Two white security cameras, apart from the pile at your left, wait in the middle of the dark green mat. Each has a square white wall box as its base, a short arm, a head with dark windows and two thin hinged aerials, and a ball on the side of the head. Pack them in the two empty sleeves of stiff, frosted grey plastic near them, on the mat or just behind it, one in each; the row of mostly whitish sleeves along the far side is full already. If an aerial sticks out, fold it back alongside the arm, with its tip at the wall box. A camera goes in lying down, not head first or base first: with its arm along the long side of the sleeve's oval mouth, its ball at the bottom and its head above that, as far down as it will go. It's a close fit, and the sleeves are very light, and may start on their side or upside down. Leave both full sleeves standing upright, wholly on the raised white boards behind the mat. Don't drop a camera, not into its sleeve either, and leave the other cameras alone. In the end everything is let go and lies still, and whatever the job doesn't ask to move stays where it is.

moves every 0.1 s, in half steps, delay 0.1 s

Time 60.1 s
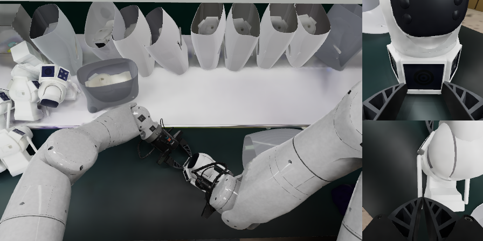C565 R524689268492598518557489581003e562557275 L506709298568557455444501417055e436615278

R507542498
R510542497
R510538495
R508534497
R507532498
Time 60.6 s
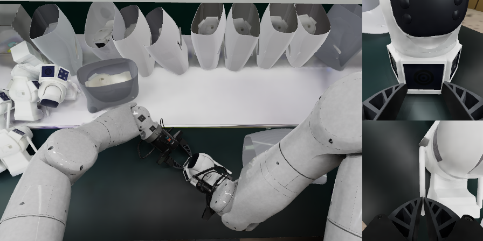C565 R525698267492598518557490581003e560565279 L506709298568557455444501417055e436615278

R504526500
R504520501
R502500501
R502482501
R499454502e526462482
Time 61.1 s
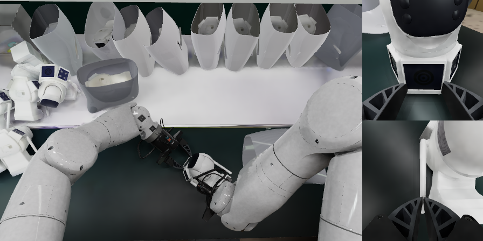C565 R526702267492598518557490581003e560568280 L506709298568557455444501417055e436615278

R497436503e534444474
R494444504
R495462502
R498482499
R497494501
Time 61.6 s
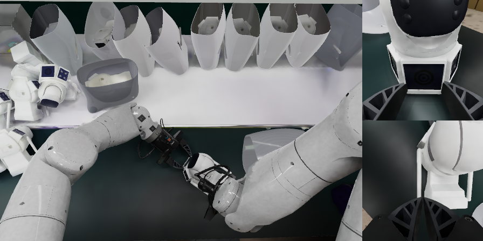C565 R526691267493598518557489581003e564559276 L506709298568557455444501417055e435614279

hold
hold
R513500501502494494508 L502492501504502506490
R527502502502488488508 L503486503508502512490
R551506503503480475519 L508466518517512522490
R567508505504474467516 L513450528521520528490
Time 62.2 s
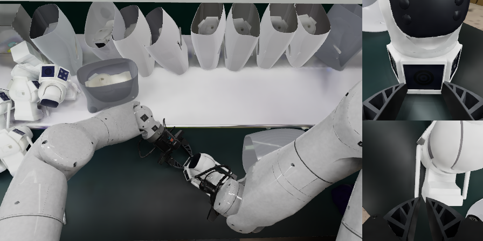C565 R530691267497598519551485584012e562558276 L506708299564564456443501418055e436609280

R571508504505472465523 L522436543529532531490
R571506504505472465516 L527434547531538529490
R555506502502478473515 L533436547532544528490
R540506501502484479508e484516509 L534442545531546525490e575458499
R522504504502492490505e498512506 L537450538533546521490e569464495
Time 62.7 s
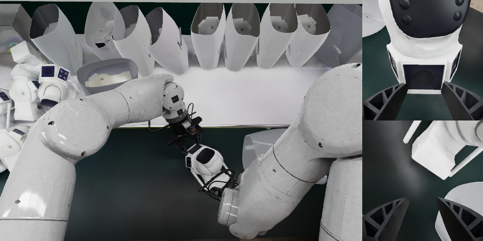C565 R544692268518596523528473592041e552558278 L510696308535585460424501436055e447592285

R506504500 L542454531532546517490
L543456523532548512490
L541460520532550510490
L539466511531550508490
L539470504532552506490e523464490
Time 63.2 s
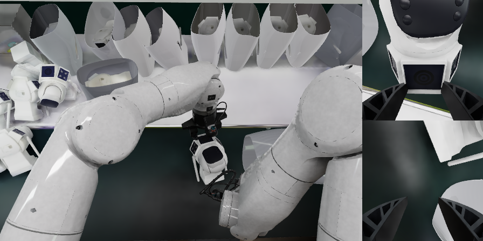C565 R547692268521595524523471593046e552559278 L521685316507598481403503477055e464582282

L535472499531552503490e507466494
L538474491526550499490
L531476486527550496490
L525476484527552496490
L515478482526552493490e464468505
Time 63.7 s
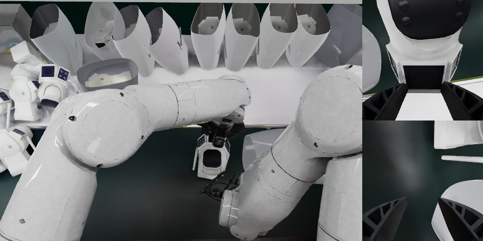C565 R547692268521595525523471593046e552559278 L530679315505600505403503524055e466572280

L510480485525552490490e451480511
L509486478521550485490
L504490474521550485490
L495490479522550483490
L487494484520550482490
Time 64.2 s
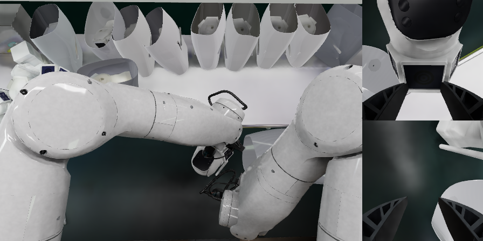C565 R547692268521595525523471593046e552559278 L534676310524595521425504566054e456565281

L480496490519548479490e424500507
L475498492518546477490e418510507
L470502495512544475490
L465502497510544474490
L458498509510542469490
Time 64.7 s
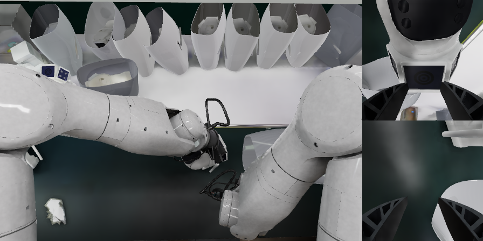C565 R547692268521595525523471593046e552559278 L531674308554582518463503593054e438566282

L452496513509540467490
R503494514506500496500 L440498526506536462490
R507490526512500492500 L436502533503534458490e425572494
R510480551522498483500 L423514539501526453490e430600492
R516474570528498477500 L418520539499518448490
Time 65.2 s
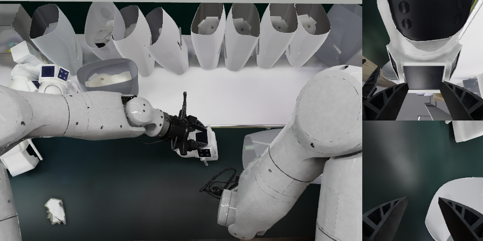C565 R549691272526592531522463590046e550560278 L519672312582557497502503600054e422577281

R516470586532498474500 L417532532495508451490
R518468593535498471500 L420538525495502451490
R516466596538498470500e458532509 L439538513494498459490
R517466595538498470500e457538507 L456536509495496470490
R516470586534498473500 L473526502497496480490
